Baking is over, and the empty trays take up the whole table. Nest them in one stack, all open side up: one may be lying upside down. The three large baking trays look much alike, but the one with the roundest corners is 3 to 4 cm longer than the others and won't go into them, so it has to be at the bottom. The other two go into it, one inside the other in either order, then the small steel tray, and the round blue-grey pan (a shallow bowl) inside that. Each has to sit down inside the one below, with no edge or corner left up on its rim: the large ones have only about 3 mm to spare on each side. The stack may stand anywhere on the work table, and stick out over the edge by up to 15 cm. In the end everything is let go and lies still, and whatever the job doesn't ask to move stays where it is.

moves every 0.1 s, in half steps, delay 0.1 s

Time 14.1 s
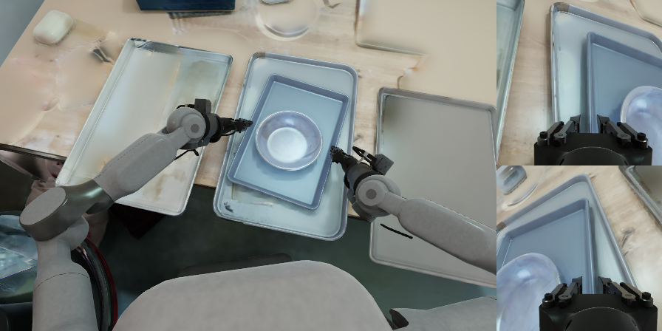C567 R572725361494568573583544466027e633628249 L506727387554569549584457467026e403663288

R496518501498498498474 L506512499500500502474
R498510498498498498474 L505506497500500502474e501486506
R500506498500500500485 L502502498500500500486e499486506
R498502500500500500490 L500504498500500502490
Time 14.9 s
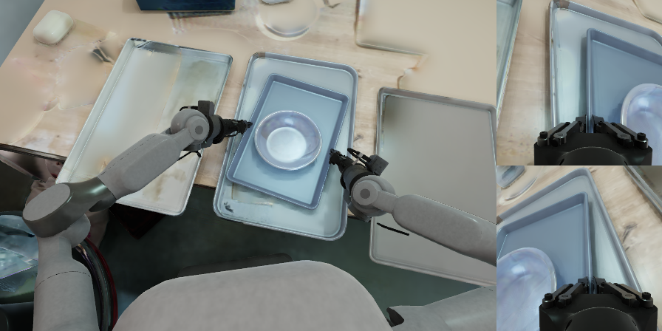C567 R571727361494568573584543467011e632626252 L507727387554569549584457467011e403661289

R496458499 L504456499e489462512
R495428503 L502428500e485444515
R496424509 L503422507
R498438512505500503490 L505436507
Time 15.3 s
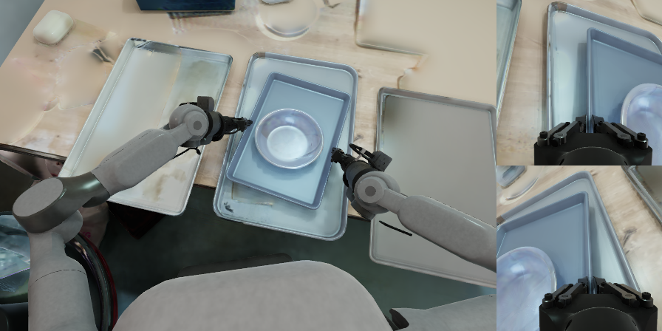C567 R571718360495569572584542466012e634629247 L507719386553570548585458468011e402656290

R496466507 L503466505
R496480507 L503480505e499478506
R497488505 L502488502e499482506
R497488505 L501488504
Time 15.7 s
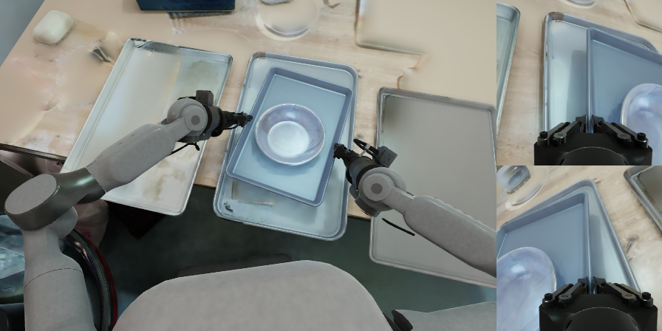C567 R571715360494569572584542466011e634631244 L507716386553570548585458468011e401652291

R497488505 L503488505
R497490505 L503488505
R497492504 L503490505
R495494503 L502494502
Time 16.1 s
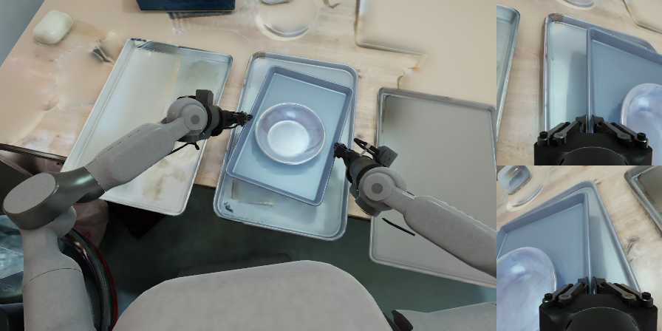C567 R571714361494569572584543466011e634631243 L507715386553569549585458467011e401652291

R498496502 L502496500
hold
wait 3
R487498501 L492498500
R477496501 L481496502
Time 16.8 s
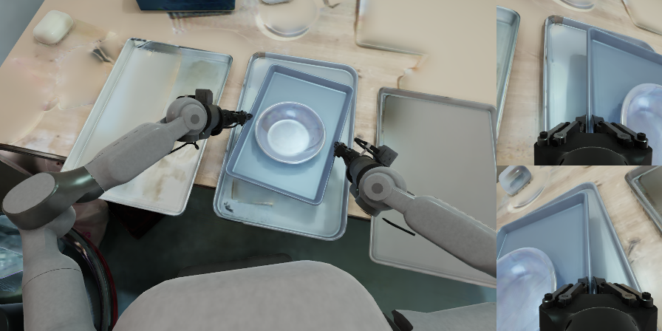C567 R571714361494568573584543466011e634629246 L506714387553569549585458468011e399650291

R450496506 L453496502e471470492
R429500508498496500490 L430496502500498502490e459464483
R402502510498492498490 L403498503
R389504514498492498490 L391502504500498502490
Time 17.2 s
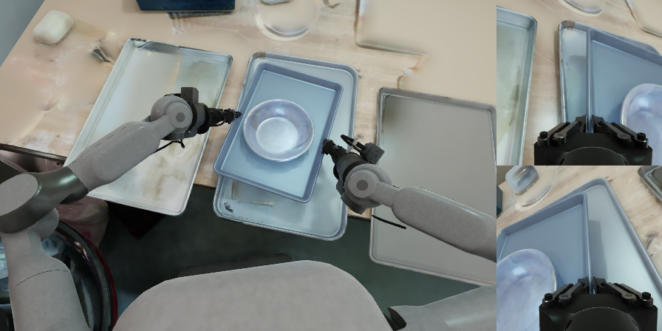C567 R558712363493568573583545466011e628622260 L493713388553569550585458468011e392646287

R378504516499492496490 L380504506498496502490
R378506518499492496490 L380504506
R378506518498492498490e420496612 L378504508500496502490
R378506518500492498490e421514598 L378506508500494502490e458470465
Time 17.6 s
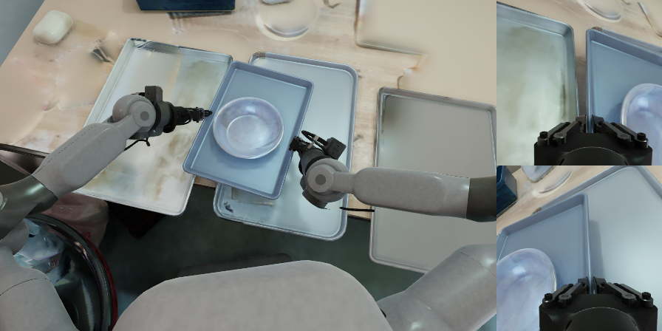C567 R534712366491568573585544470011e614614284 L468713389552569551586458470011e382643279

R378508518500494500490 L378506508e464466468
R376506517498494500490 L376504509500496502490
R376504519500494498490 L376504509500494500490
R376504519500494498490e413550566 L378504509500494500490
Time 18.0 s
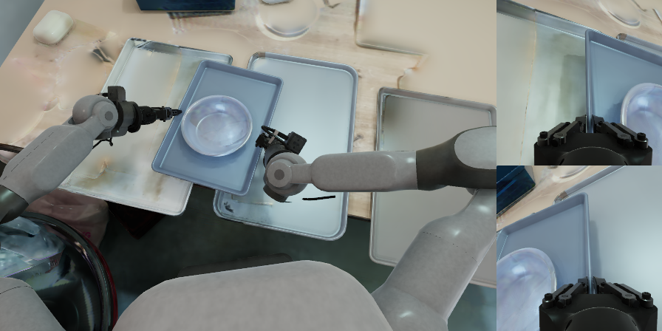C567 R511712370489568572585544472011e597617301 L444713391550568553586458472011e375638273

R376506517e417562556 L376504507498494502490
R376508517500496502490 L376504507498494502490e486476487
R376506517500494500490 L376502509e491478492
R376502519e403544537 L376502509500496502490
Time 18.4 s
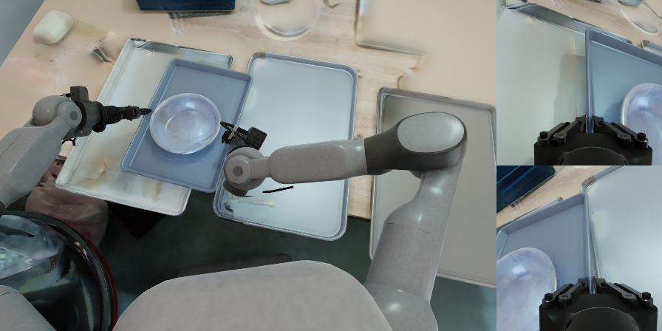C567 R487713373487568572587543475011e579625312 L420713392549569554587458475011e372636269

R376502519500496500490e404552531 L376502509500494502490
R374508515500496502490 L376506507498492502490
R393516515 L394516507498494500490
R412526512500496500490 L411528506
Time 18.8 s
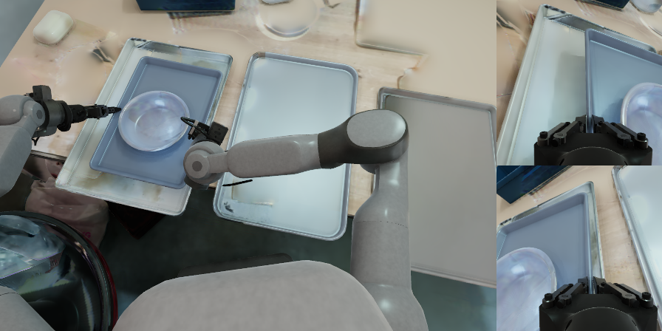C567 R464713377485568572587544477011e562633317 L396713394547569556588458477011e372635270

R443544507e453562501 L442546502
R465554503e473572494 L465556501498496502490
R486556499 L486554499
R494546499 L496544497
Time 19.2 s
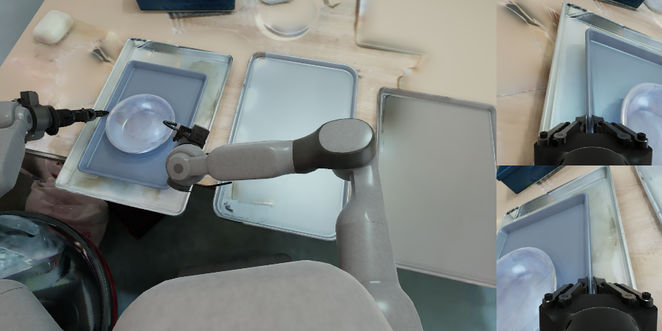C567 R456722378484568571587543478011e554642317 L388723394546569556589459479012e375639273

R498526502 L500526500e512502513
R500516500e504536493 L500516498e510496512
R500508502e506532493 L500506498
R500508500
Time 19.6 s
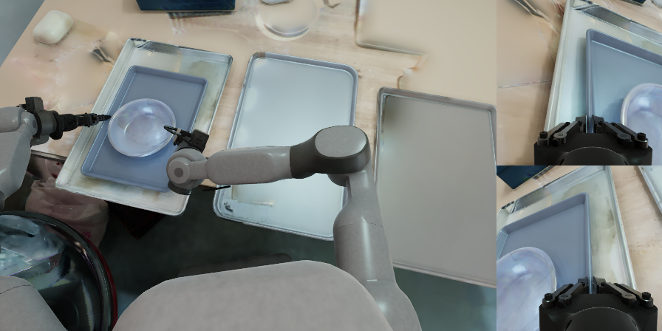C567 R455725378484568571588543479011e553646316 L388726394545569556589459479012e377640275

R502504502
R504502503
R504502503
R502502502
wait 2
R502502502500500500515 L502500498500500500515
R500500502500500500515 L500500500500500500515
R502494498500500500512 L496494499500500500512
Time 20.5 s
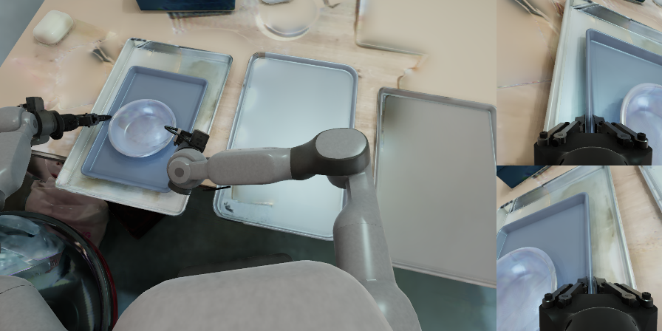C567 R455725378484568571587544479021e554648316 L389726395546569556588458479023e377639275

R507490495e511516494 L488490498
R523476488e526512495 L472478498502498498500
R534470483498500498500 L460466498507496497500
R568470479498500489500 L432468504518486493500
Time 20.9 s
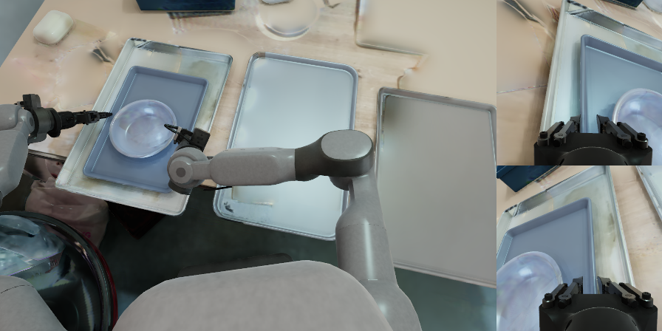C567 R458721377484568571588543479025e558647315 L387720395548566557587457477026e376639273

R591468482501500486500 L416470511529482490500
R618480481500502482500 L417492507529482490500
R635492481498502479500 L425502507527482489500
R641496482501500478500e590466478 L447508501518486493500
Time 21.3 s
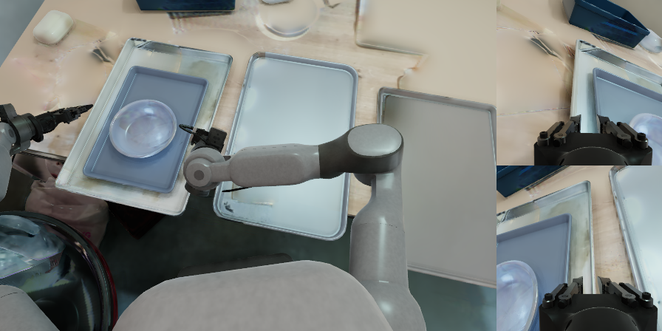C567 R478715373491569572592533479025e571641314 L374713399546546576585453477026e373643269

R645498481501502476500 L462512496507492497500
R643502478499502477500 L478506498
R641502480499502477500 L486508497
R645504479499502477500 L491508496
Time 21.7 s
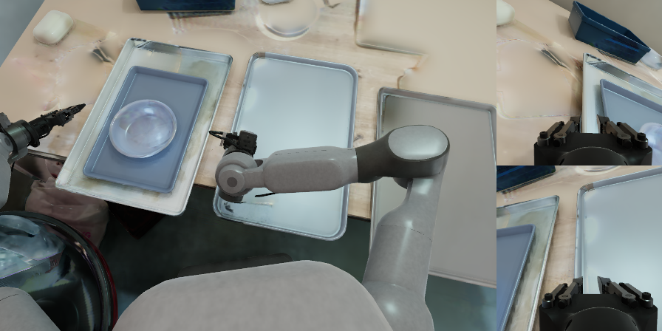C567 R504713370502569572596518480025e587634308 L370714399544543579585452478026e373646268

R642504476499502477500e574452458 L491508496
R644506477499504477500e570450455 L491508496
R641502478499502475500 L491508496
R644506477499502477500 L493508496
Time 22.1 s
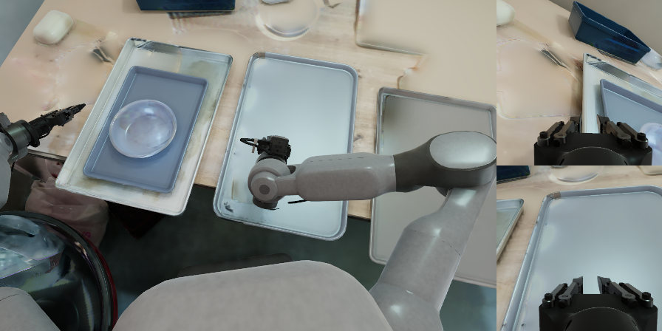C567 R530713366513567573598502481025e601627299 L370714399544543579585452478026e373646268

R644508475499504477500 L493506496
R645510473499504477500 L494502499
R641510470496504479500e567482424
R643514470496504479500e564488419
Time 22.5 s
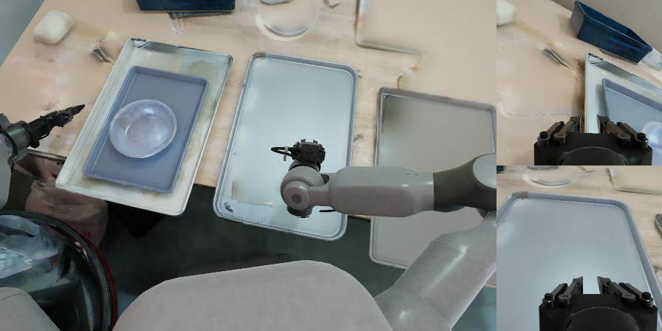C567 R557714363524564573597486480025e615624286 L369715399544543579586453479026e373646268

R642510474499504477500
R643516468498504479500
R639520467498504481500
R632522466498506481500
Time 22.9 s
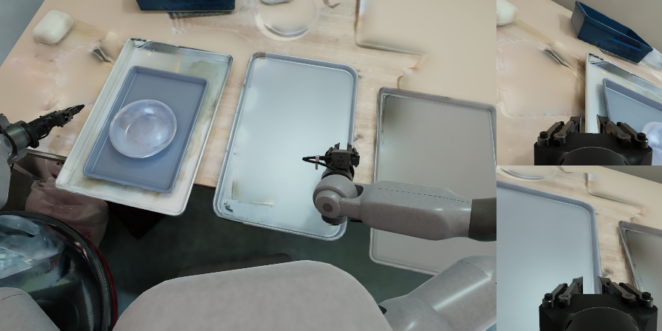C567 R583715360533559574594471482025e626625269 L369715399543543579586453479026e373646268

R623522470497506483500
R591520476496506489500
R564516478497506493500
R529510488
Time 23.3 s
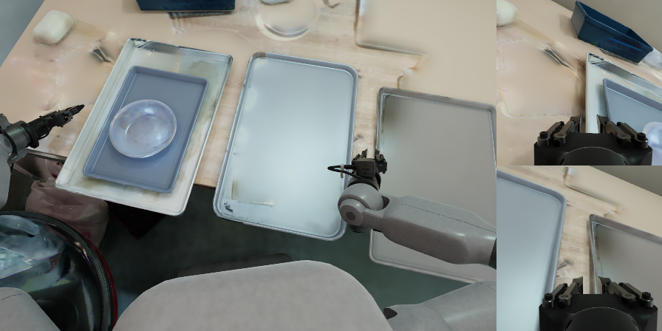C567 R600717357539555574591463480025e631627257 L369715399543544579586453479026e373646268

R517510489
R507506493
R506506493
R506506493
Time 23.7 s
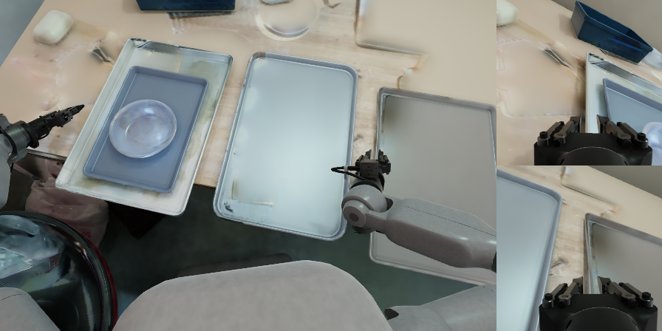C567 R601717356539555573590462480025e632628255 L369715399543544579586453479026e373646268

R506508493
R506506493
R503504495
R501502496
hold
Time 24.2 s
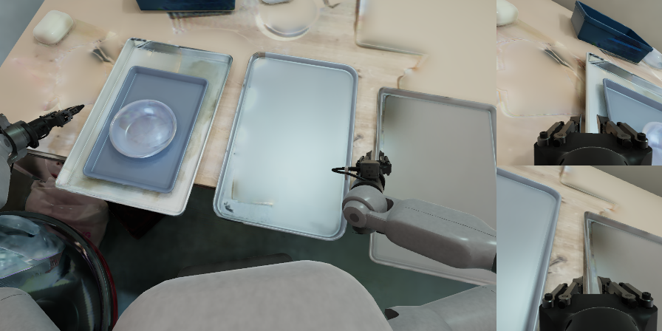C567 R602718356540556573590462479025e632628255 L369715399543544579586453479026e373646268

hold
R504514499
R510528500
R520542504
R523550507
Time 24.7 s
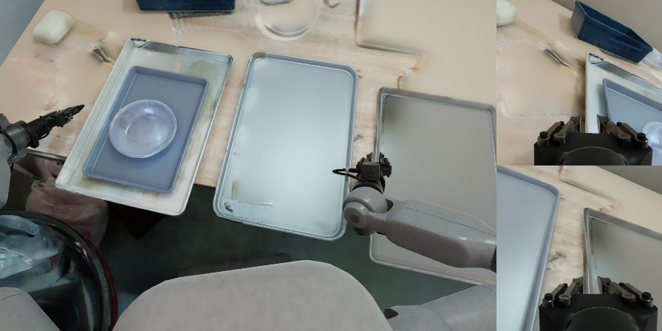C567 R604722356540556573590463479025e631628256 L369715399543544579586453479026e373646268

R519540506
R511526504
R503510505500500500475
R500502502500500500475
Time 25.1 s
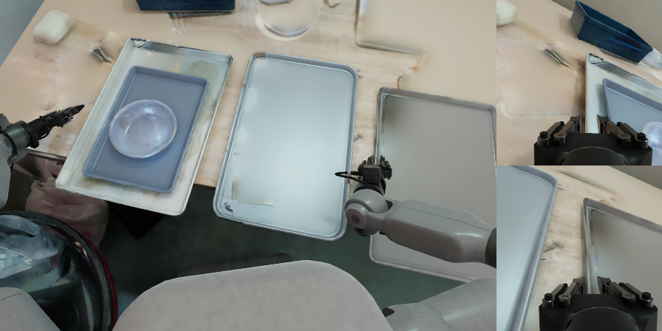C567 R607728356540556572590462479015e630628259 L369715399543544579586453479026e373646268

R498500502500500500485
R500498502500500500489
R500498502500500500489
R500500502500500500489
R500492502502500502490
R500484502501500504490
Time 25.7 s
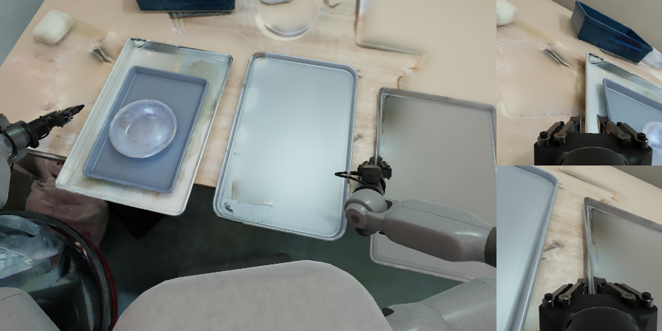C567 R607728356540556572590462479012e631628257 L369715399543544579586453479026e373646268

R502464500504500509490
R502446502505500515490
R504448503507502516490
R505454505508502512490
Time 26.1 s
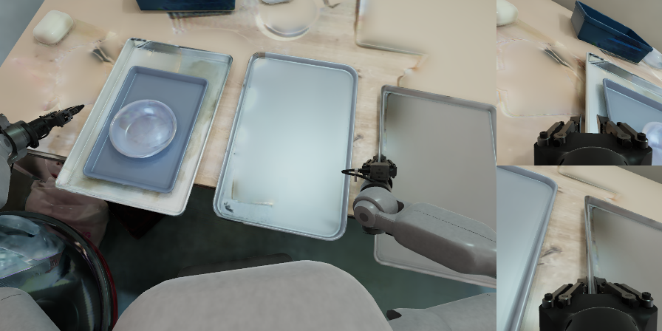C567 R607722355535559573593469479013e634630247 L369715399543544579586453479026e373646268

R501472506505500505490
R501482506
R499488506
R499490506
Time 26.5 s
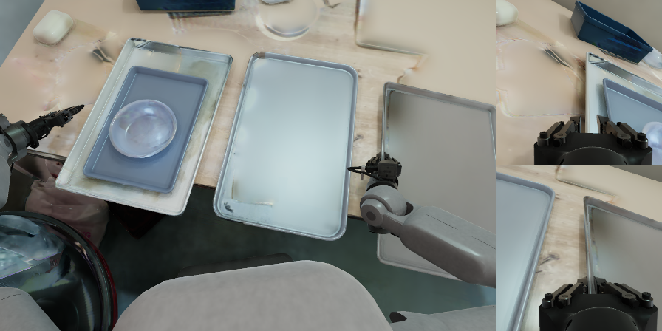C567 R608720355534559573594472479013e635631241 L369715399543544579586453479026e373646268

R498490508
R498490508
R499490506
R499492506
R497496504
R498498502
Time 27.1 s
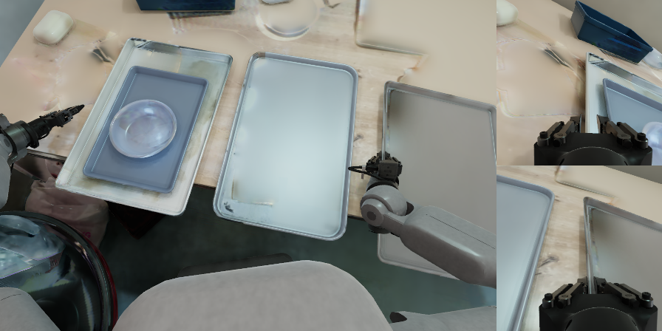C567 R608719356534558574594472479012e635631241 L369715399543544579586453479026e373646268

hold
hold
R493498503
R487498505
R471498510
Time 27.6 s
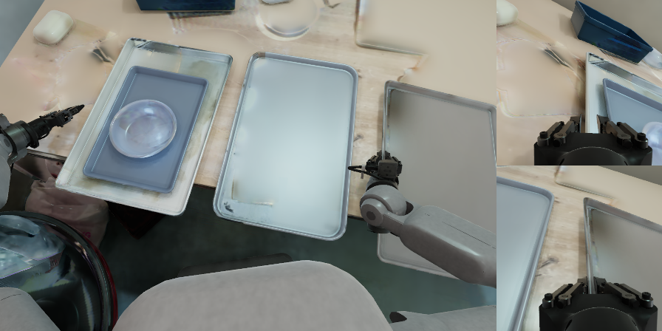C567 R607718356535558574593472478012e634631244 L369715399543544579586453479026e373646268

R459498512
R440500516
R431502518498498502490
R422502521
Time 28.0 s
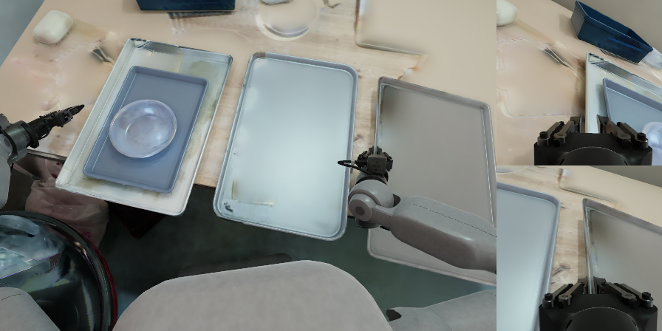C567 R598717360535558574593473477012e631627256 L369715399543544579586453479026e373646268

R419498524
R417500526500496502490
R417502528
R418504530
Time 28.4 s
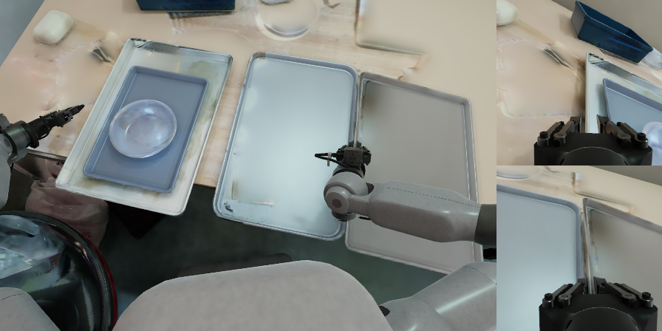C567 R583716365534558574594474477012e623624274 L369715399543544579586453479026e373646268

R414504531
R412502531
R410504530
R412504531
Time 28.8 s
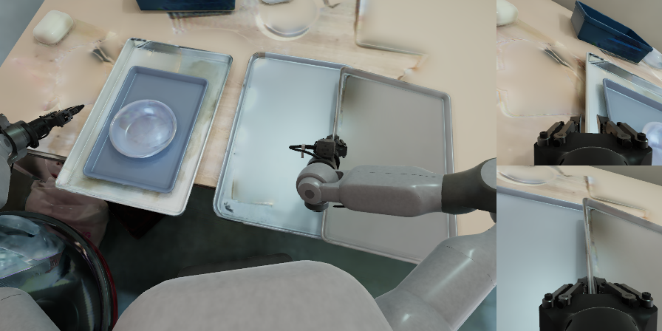C567 R567715371534558574594474477012e611623290 L369715399543544579586453479026e373646268

R412504531
R412504531
R412504531e414488562
R412504531e409484557
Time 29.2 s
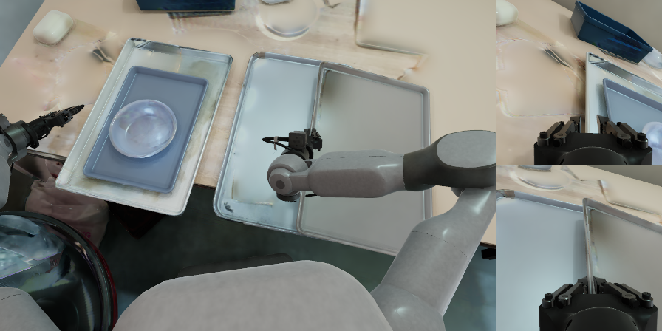C567 R550716376534559574594474477012e597623302 L369715399543544579586453479026e373646268

R414500533
R418500532
R421504529
R421508527e412486533
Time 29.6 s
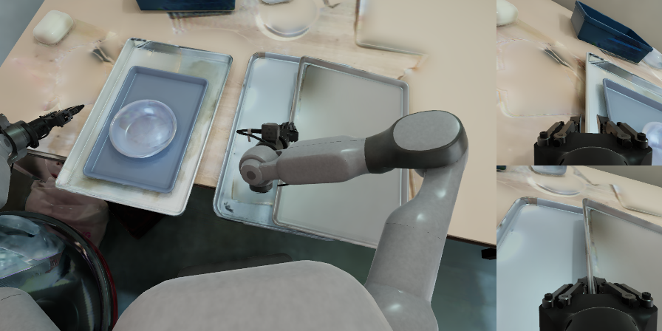C567 R534715383534558574594474477012e580621311 L369715399543544579586453479026e373646268

R417512526e406480530
R418504530
R420504531
R423508525
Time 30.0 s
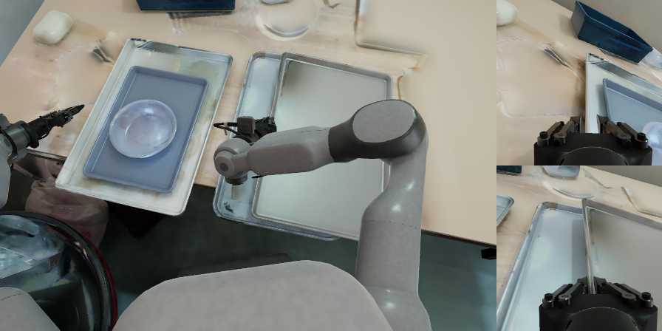C567 R519716388534558574594474478013e564621316 L369715399543544579586453479026e373646268

R424510523e420500510
R435508519e427494507
R445502521
R466500517
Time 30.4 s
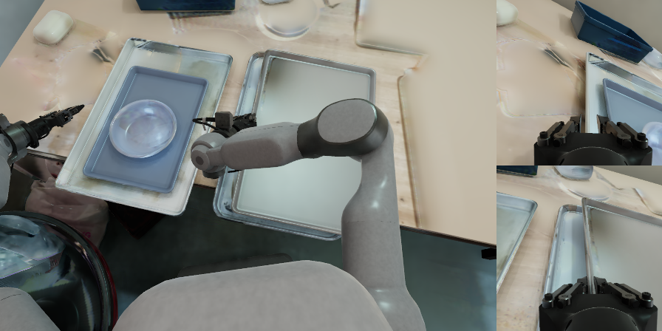C567 R506717392533558574594474478013e552622318 L369715399543544579586453479026e373646268

R480504510
R493506505
R498506502
R502504500
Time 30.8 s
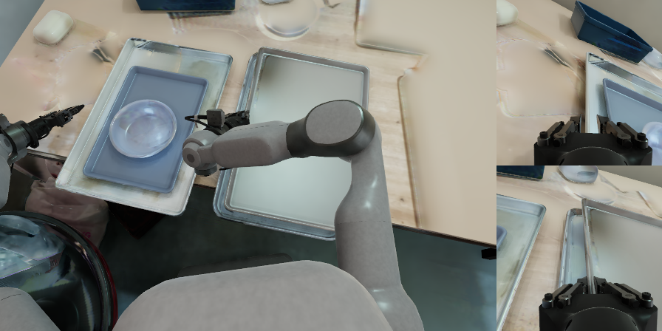C567 R503717393533558574594474478013e548622318 L369715399543544579586453479026e373646268

R502504500
R502504500
R502504500
R502504500
R502504500
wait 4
R496500501500500502490
R489500504501502504490
R476502505502502509490
R466504505502502511490
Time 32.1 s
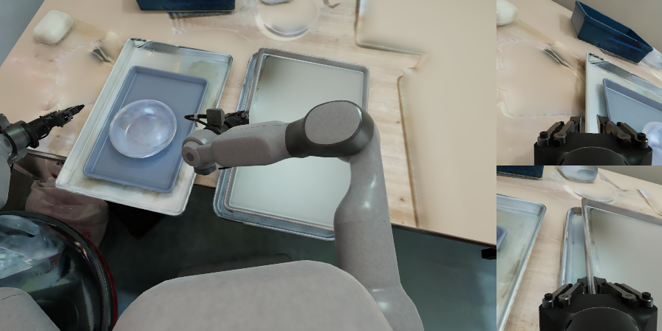C567 R502718394533559574594476477013e547623318 L369715399543544579586453479026e373646268

R464506505502500511490
R467506503502500511490
R475510503502500509490
R481514502503500507490
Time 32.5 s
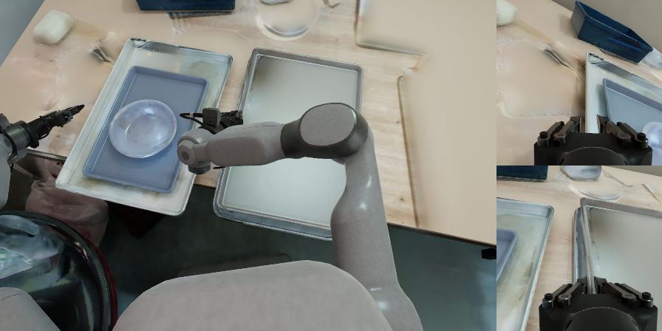C567 R496719395530560574596483476014e546626318 L369715399543544579586453479026e373646268

R487518501
R500520500
R504518501
R504514501
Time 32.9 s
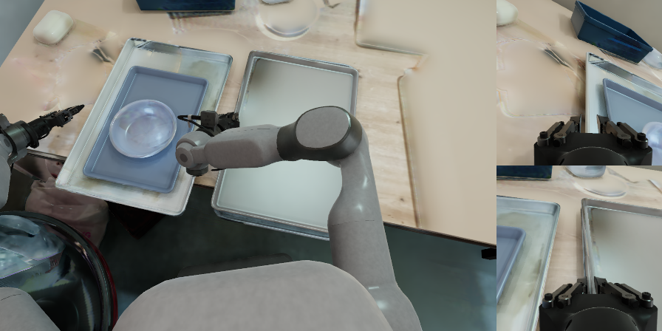C567 R494723395528560575596485477014e544628318 L369715399543544579586453479026e373646268

R504506501
R504502501
hold
hold
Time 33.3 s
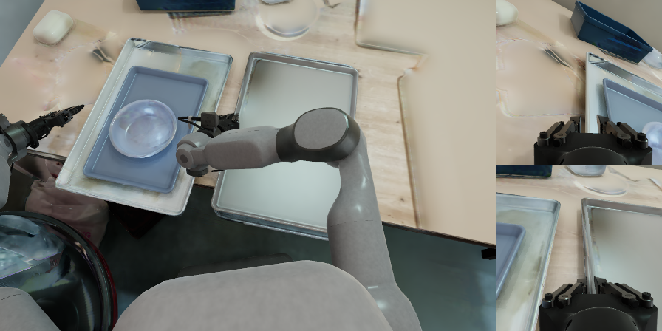C567 R494724395528560575596485476014e544629318 L369715399543544579586453479026e373646268

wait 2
R502500500500498500514
R502500500500498500512
R502492498500500500510
R497488493
R491476486499498506500
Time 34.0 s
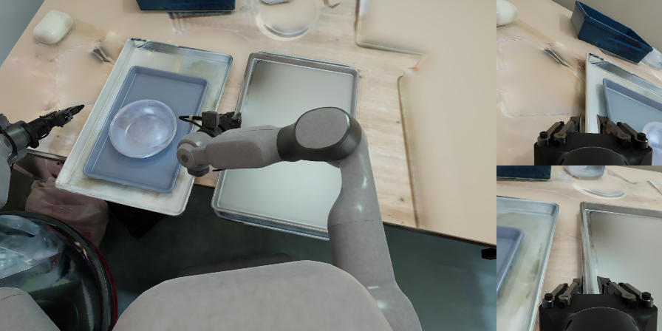C567 R495722395528559576596485476024e546627318 L369715399543544579586453479026e373646268

R484466480500498512500
R470468476503498527500
R459476469504498540500
R454488464504498548500
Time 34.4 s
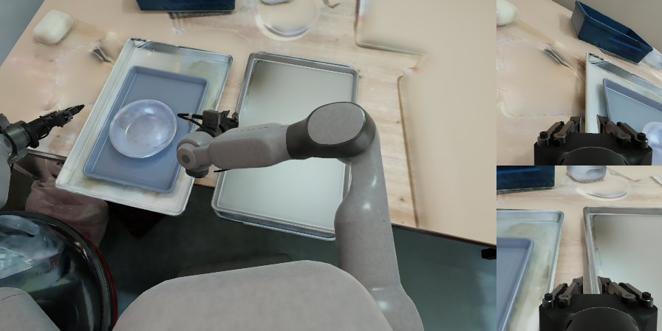C567 R489716391517561577597503476025e552626318 L369715399543544579586453479026e373646268

R448496463505498554500
R452506464504498552500
R461510463502498547500e575576485
R473508472501498533500e559576483
